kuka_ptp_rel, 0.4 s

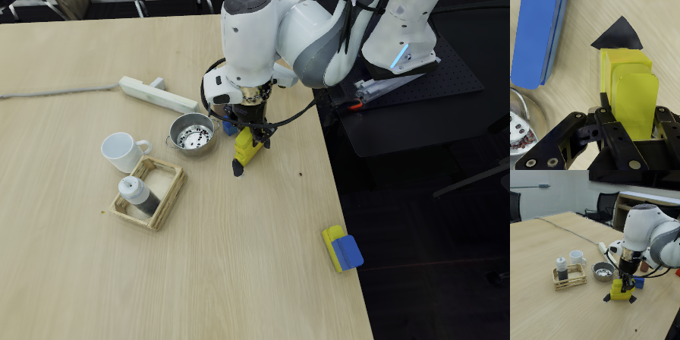R joints 33 25 -7 -130 8 156 -24, 481 232 74, 0 1 -100, -67 74 1, 32. Camera 548 592 621, -10 -44 -89, -98 21 1

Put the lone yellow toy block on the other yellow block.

PTP_REL {A1 0.31, A2 -3.59, A3 -0.56, A4 -0.63, A5 -1.13, A6 -2.87, A7 0.44}
GRIP(45.7)
